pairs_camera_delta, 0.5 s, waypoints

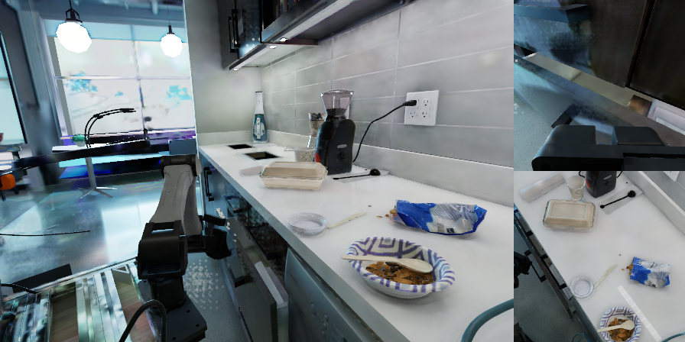R -112 321 982, 61 20 77, 77 10 -63, 0. Camera 283, -4 -97 -23

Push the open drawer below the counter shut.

position x=-1 y=-8 z=+2 rotation rx=+0.5 ry=+0.0 rz=+0.0
